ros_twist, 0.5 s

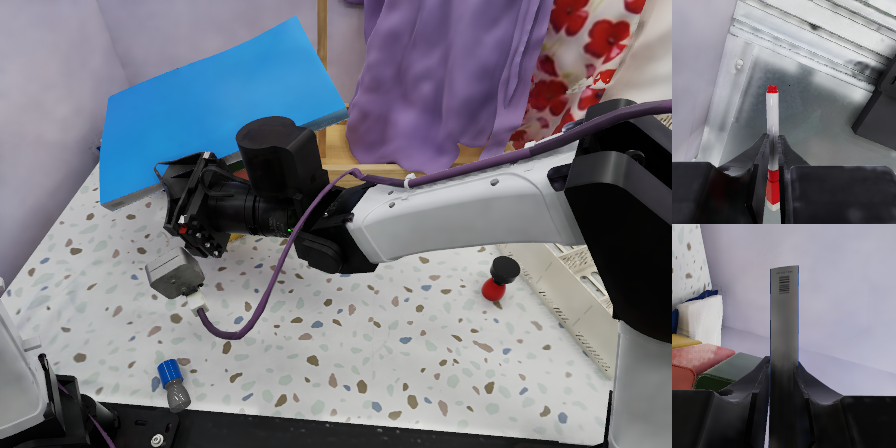R 243 242 231, 15 97 -17, -19 19 96, 18. L -93 506 132, 36 23 -90, 37 -92 -9, 8. Camera -111 8 568, 66 4 -75, 8 -100 2

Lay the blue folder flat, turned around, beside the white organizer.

right_twist: {linear: {x: 0.039, y: -0.072, z: 0.027}, angular: {x: 0.04, y: 0.10, z: -0.87}}
right_gripper: {position: 0.000}
left_twist: {linear: {x: 0.000, y: 0.000, z: 0.000}, angular: {x: 0.00, y: 0.00, z: 0.00}}
left_gripper: {position: 0.000}
